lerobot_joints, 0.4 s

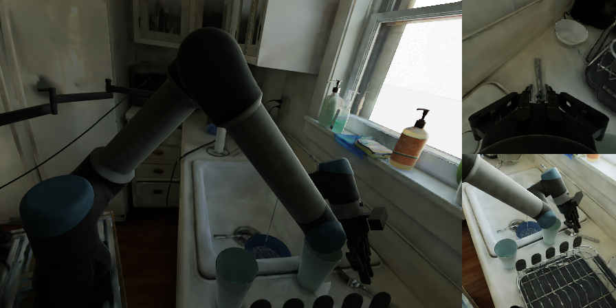R joints -208 -51 98 -161 -118 35, 642 -325 50, 11 -58 -81, -95 -31 10, 28. Camera 82 -461 525, 50 76 -42, 86 -49 14
{"j1.pos": -208.5, "j2.pos": -50.6, "j3.pos": 97.5, "j4.pos": -161.5, "j5.pos": -117.6, "j6.pos": 35.4, "grip.pos": 33}

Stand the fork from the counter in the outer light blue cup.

{"j1.pos": -209.3, "j2.pos": -47.9, "j3.pos": 97.0, "j4.pos": -164.1, "j5.pos": -117.2, "j6.pos": 34.6, "grip.pos": 33}
